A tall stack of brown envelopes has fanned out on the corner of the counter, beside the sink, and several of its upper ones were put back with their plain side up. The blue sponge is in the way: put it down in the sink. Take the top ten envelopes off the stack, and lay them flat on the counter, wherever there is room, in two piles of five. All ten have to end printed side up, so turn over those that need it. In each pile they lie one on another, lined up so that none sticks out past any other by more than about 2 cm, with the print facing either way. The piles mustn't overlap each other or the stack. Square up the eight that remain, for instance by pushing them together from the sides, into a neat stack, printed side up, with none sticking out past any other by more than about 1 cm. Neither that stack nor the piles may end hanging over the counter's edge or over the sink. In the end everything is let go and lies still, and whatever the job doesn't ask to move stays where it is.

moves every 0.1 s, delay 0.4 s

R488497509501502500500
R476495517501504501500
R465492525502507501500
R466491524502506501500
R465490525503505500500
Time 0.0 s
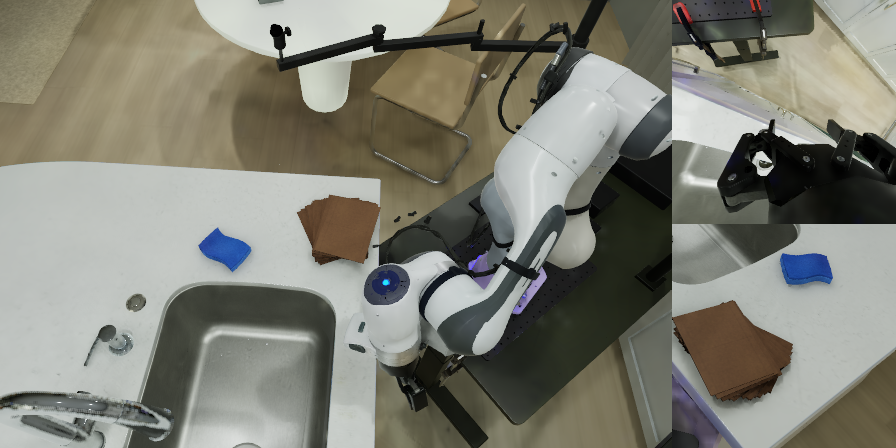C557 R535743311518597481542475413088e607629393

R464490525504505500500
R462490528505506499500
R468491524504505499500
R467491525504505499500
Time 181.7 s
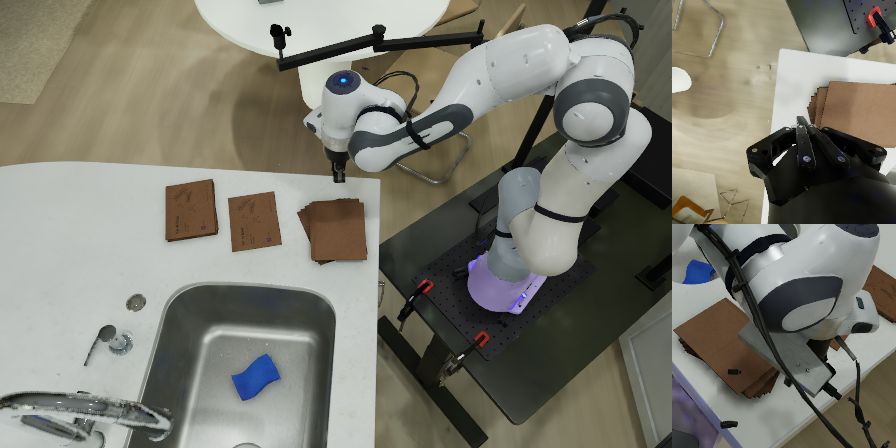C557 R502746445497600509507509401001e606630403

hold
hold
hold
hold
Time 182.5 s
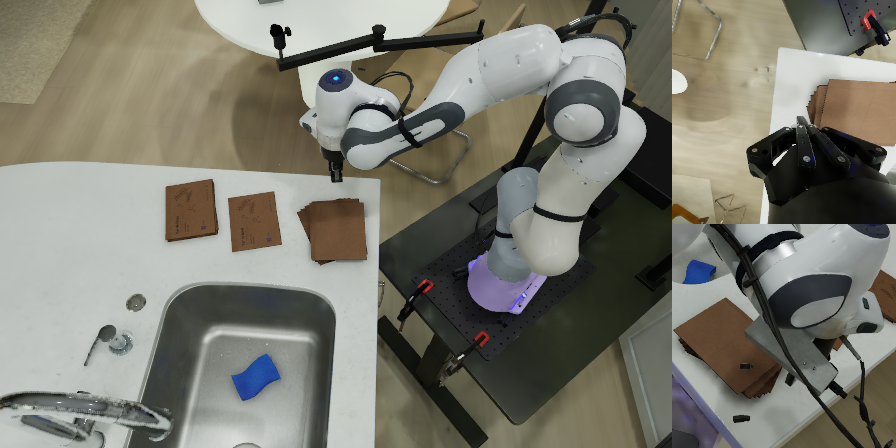C557 R501746445500600507508507401001e603630403

R501510499
R501520499
R501527499
R500531500
R498525496
R498516491
R497509484
R498505479501500503498
R499502472501501503498
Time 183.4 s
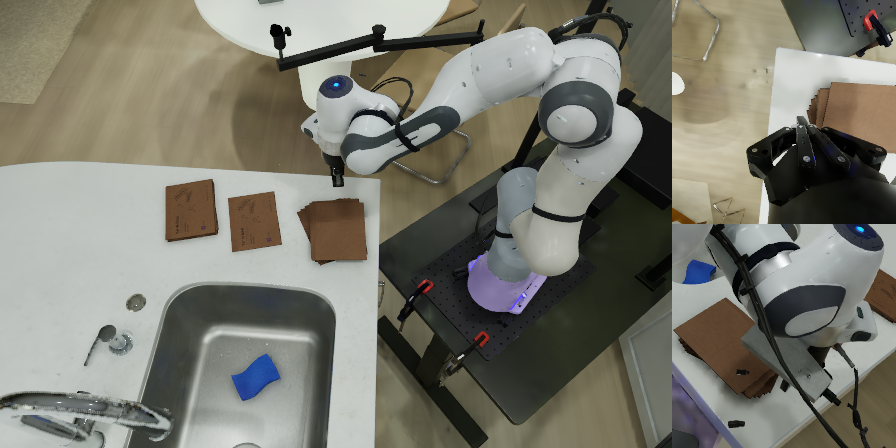C557 R503752445502600506507506400001e600630402

R500500467501502503498
R502498464501502503498
R504496463501501503498
R507495464502501503498
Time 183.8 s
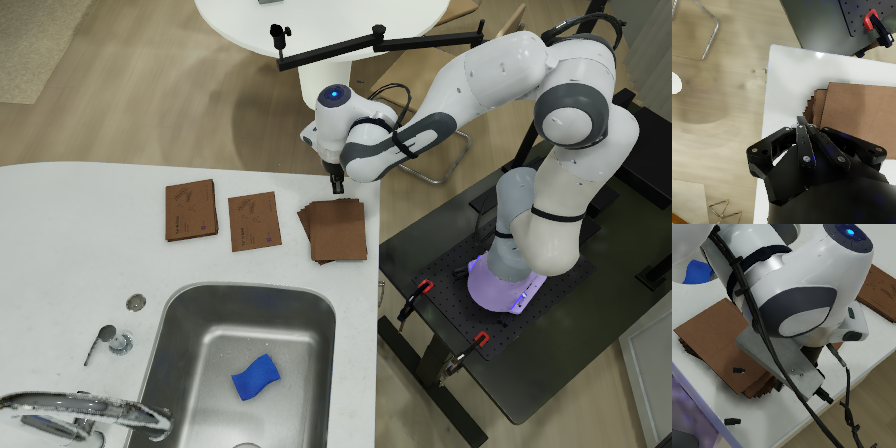C557 R503754442503600506509506401001e599630402

R509495464502501503498
R510495465502501503498
R510495465502501502498
R510495465503501502498
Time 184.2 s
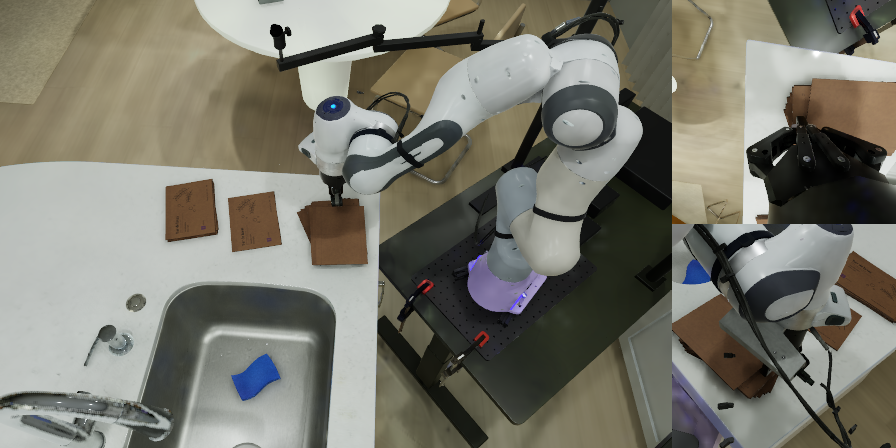C557 R502755432502600505508505400001e601630401

R510495466503501502498
R510485467506501501498
R510474469508501501498
R508476468515501502514
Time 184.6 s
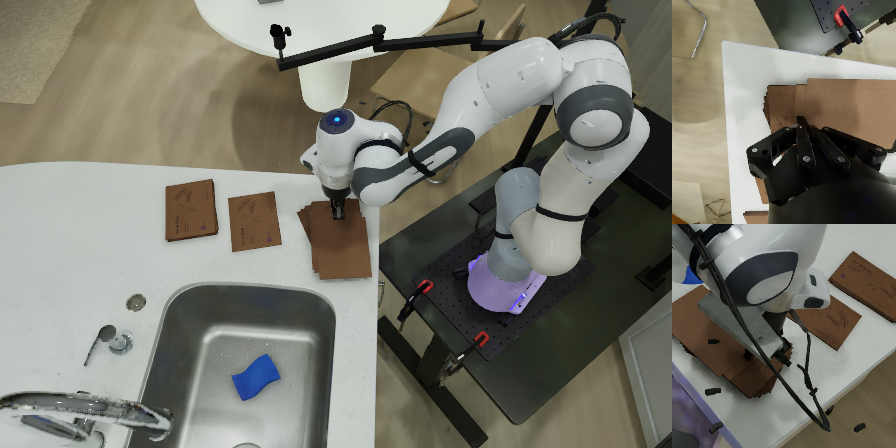C557 R503754421501600505508505400001e605630401

R507482467521501503505
R506491466525501504507
R506497466527501504500
R505500467528501504509
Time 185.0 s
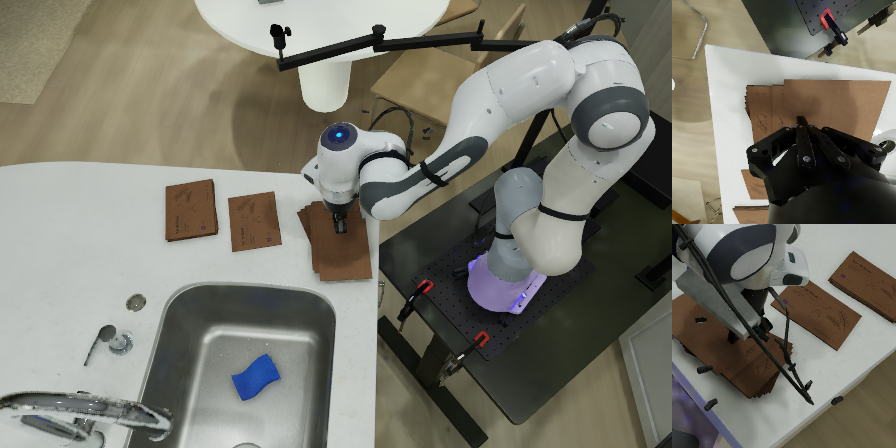C557 R504750411501600508508508401003e608629400

R503500468528501504505
R500502469529501504509
R496501468529501504505
R493501467529500504510
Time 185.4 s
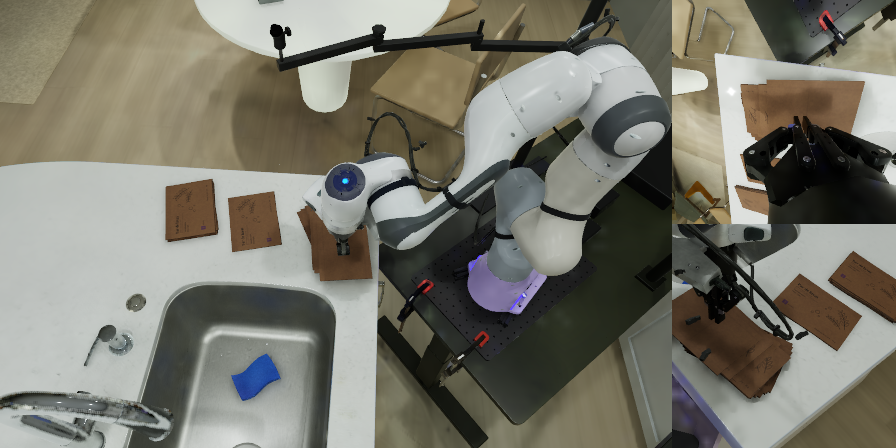C557 R505746398499595533508533406012e610629396

R491502465528500504505
R490502467527500504509
R489503470524500504505
R488503474520500503500
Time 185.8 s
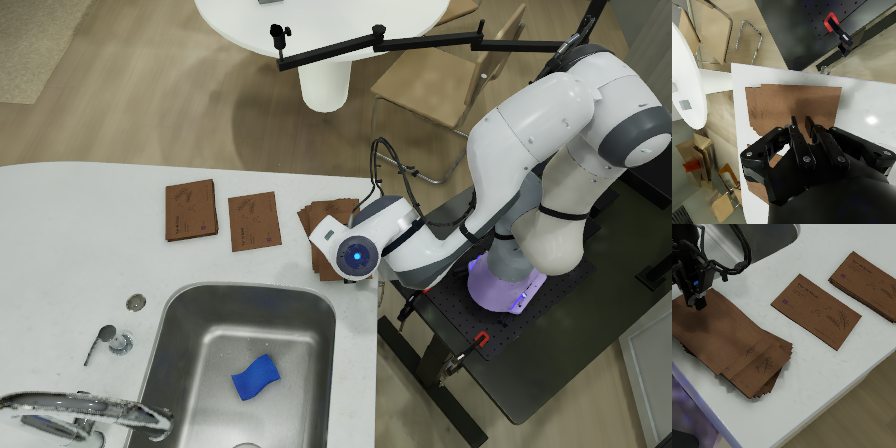C557 R508746389498584554507554416021e606629391

R488504483514500503500
R488503486512500503505
R489502489511499503505
R491501488510499504500
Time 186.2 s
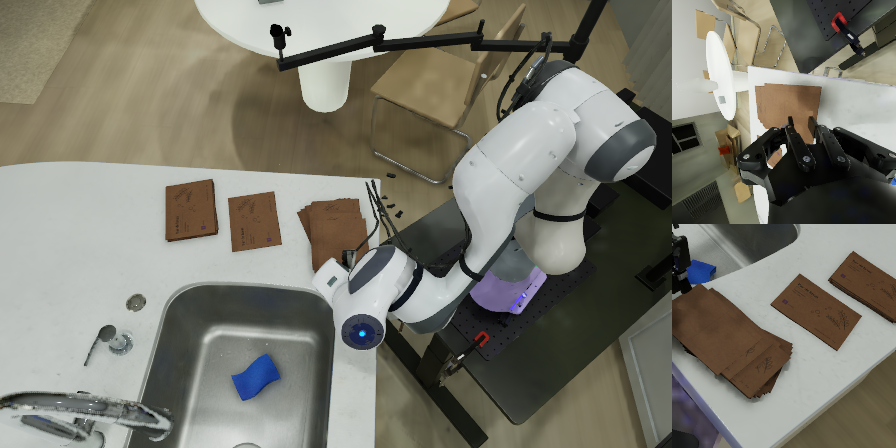C557 R509745380497569573506573432031e595631384

R492501487510498504500
R493502487509498504500
R493502487509498504500
R493502488509498504500
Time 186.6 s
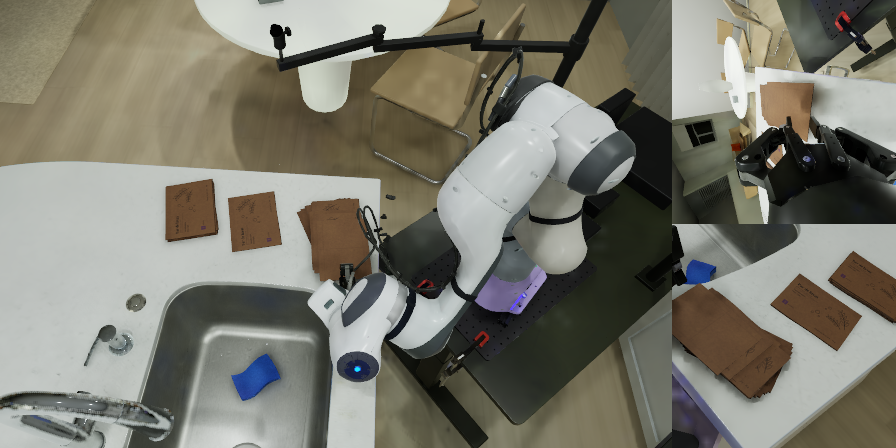C557 R507746376497561580506580440036e587633379

R492502491507498503500
R492503493505498503500
R492503496503498503500
R493502497502498503500
